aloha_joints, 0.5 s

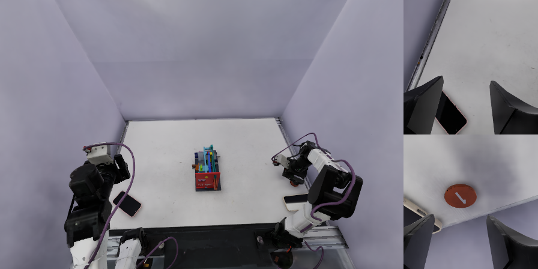R joints -27 102 69 -55 -1 -88, 271 -479 57, 4 1 -100, 87 -48 3, 64. L joints 12 42 62 -42 1 0, 239 358 324, 91 20 -37, 21 -98 0, 60. Camera -55 41 878, 62 -2 -79, -4 -100 0
[0.212, 0.726, 1.079, -0.740, 0.011, -0.002, 0.63, -0.474, 1.787, 1.204, -0.965, -0.016, -1.534, 0.68]

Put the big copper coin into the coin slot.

[0.212, 0.726, 1.080, -0.741, 0.011, -0.002, 0.63, -0.485, 1.805, 1.192, -0.965, 0.004, -1.544, 0.68]
